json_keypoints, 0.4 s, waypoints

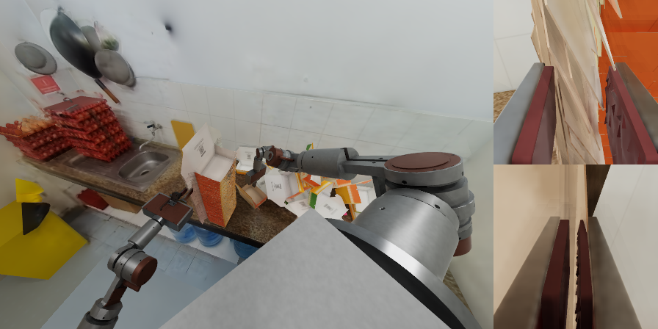R 614 -511 59, 4 5 -100, 12 -99 -4, 2. L 534 -81 400, 55 -82 -16, -83 -53 -15, 16. Base. Head -36 43. Camera 49 -36 951, 59 -43 -68, -58 -81 1
{"right": {"points": [608.9, -517.0, 178.4, 612.7, -500.1, 59.1, 615.4, -522.4, 58.2]}, "left": {"points": [467.8, 17.2, 419.5, 519.3, -90.5, 397.6, 549.3, -71.2, 403.1]}, "base": [0.0, 0.0, 0.000], "head": [-0.621, 0.750]}

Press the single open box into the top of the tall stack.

{"right": {"points": [617.9, -514.6, 191.8, 622.8, -499.2, 72.5, 624.7, -519.3, 71.7]}, "left": {"points": [467.8, 17.1, 419.7, 520.0, -90.0, 397.8, 548.6, -71.7, 403.0]}, "head": [-0.619, 0.750]}
